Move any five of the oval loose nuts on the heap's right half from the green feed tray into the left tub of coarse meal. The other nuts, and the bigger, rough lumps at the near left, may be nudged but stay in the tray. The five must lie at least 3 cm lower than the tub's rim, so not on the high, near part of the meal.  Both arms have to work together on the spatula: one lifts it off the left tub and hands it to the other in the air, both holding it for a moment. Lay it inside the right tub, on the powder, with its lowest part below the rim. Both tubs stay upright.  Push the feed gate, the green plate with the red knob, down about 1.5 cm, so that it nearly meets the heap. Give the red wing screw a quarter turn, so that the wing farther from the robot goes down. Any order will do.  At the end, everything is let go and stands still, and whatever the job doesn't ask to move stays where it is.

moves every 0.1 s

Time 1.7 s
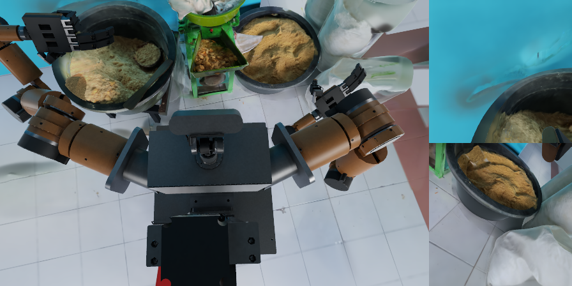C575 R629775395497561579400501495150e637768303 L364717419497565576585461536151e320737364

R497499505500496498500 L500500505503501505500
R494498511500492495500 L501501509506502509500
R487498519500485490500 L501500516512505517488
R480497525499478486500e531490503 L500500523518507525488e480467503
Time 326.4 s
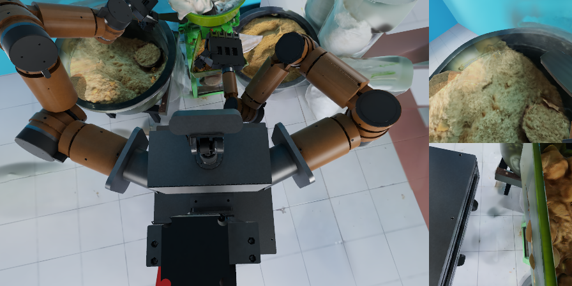C575 R487739406452588506452480415027e560681375 L419730449453588502486491599024e377630358

hold
hold
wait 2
R503501501499499498500 L501499495499498501500
R505502502499498496500 L501498490499496502500
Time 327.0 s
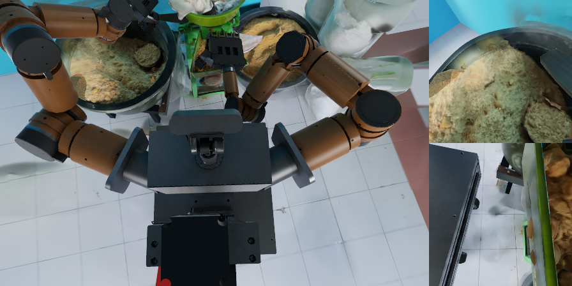C575 R488739406454589505453480414027e561680376 L419730448452588500484492598024e381629356

R507502504499497495500 L503497479500493501500
R508502504498496493500 L505499469500490501500
R508502503499497492500 L508500465500491501500
R508502504499498493500 L510500465500492501500e510497491
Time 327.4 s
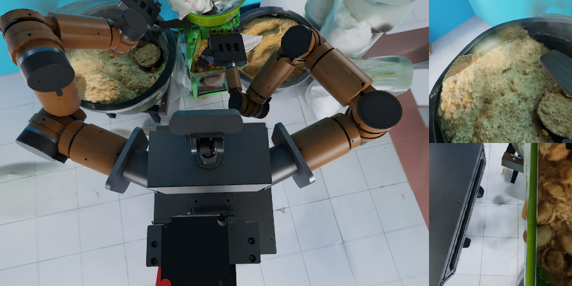C575 R491740407463593501455483412027e564676377 L421729436452587493472492596024e391626347

R509503504498498493500 L512499469500494501500e502500501
R509502504499499493500 L517501471499496500500
R508503503499500492500 L516501475500497501500
R508504503498500491500e503499503 L515501478e503503506
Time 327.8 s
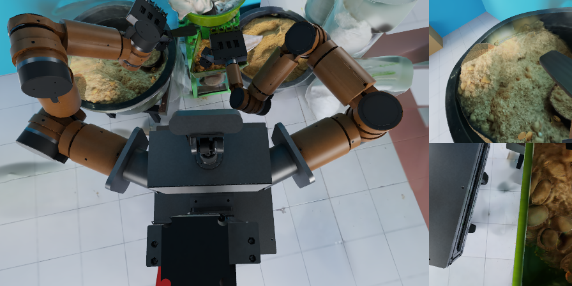C575 R495742409475597499455487412027e566673378 L428729424451587489465492593024e396626344

R506504503497501491495e501501502 L511500484500499500500e494504516
R506505503497502491495 L510501488
R502502501499501495500 L505500494
Le498502505
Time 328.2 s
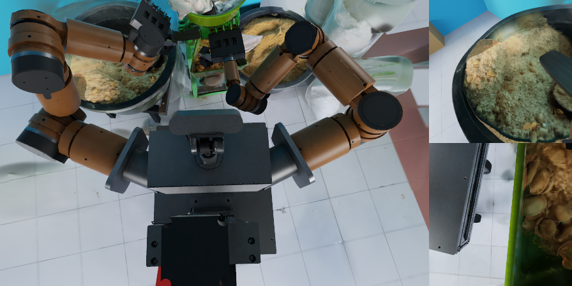C575 R497743410487599496452490413022e566673378 L431729419451587489464492593024e395627348

Le497502506
hold
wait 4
R501500501
R501501501500500501500
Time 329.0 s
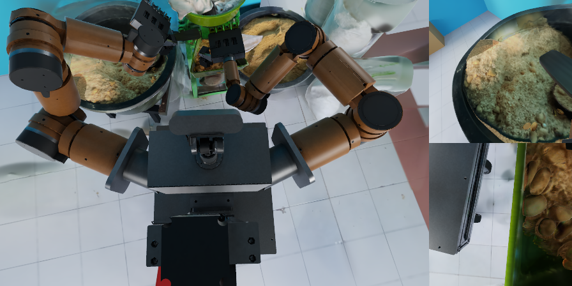C575 R497743410486599496452490413022e566673378 L431729418451587489464492593024e394628349

R501501501
R502501502500501501500
R502500503
R502500502
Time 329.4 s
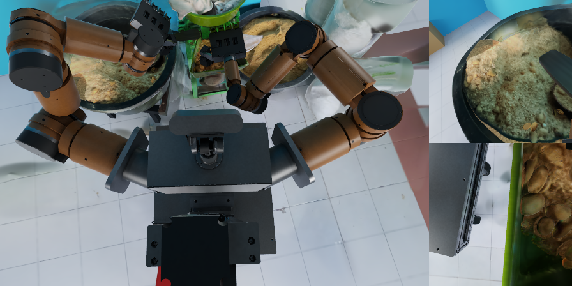C575 R498744411485599496451489413022e566673379 L431729418451587489464492593024e394628349

hold
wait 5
R501501500
R502501501
R502500501
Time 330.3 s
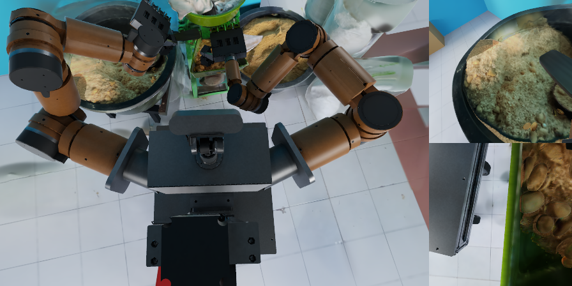C575 R498744411485599496451489413022e567673379 L431729418451587489464492593024e394628349

R502500500
R502500500
R502499500
hold
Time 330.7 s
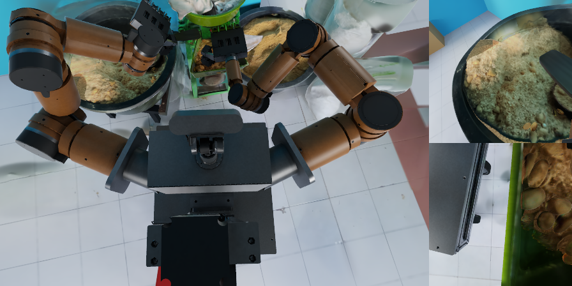C575 R499744411485599496451489413022e567673379 L431729418451587489464492593024e394628349

hold
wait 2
R499500499499498501500
R499500499499497500500
R500500500
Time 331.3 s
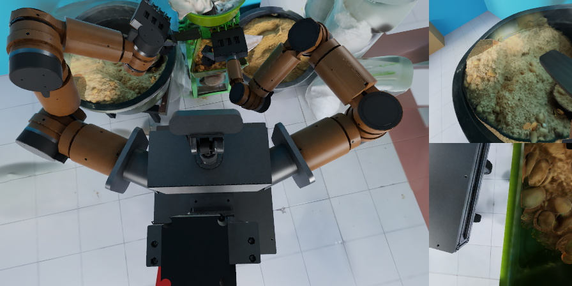C575 R499744411485599495453489412022e569672380 L431729418451587489464492593024e394628349

R498501499499498501500
R498501498498496501500
R500501499
R500500500
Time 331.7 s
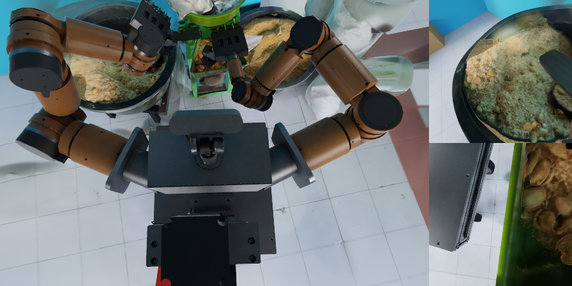C575 R499744411485599494456487411022e570671381 L431729418451587489464492593024e394628349

R500500500
hold
hold
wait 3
R499501500500500499500
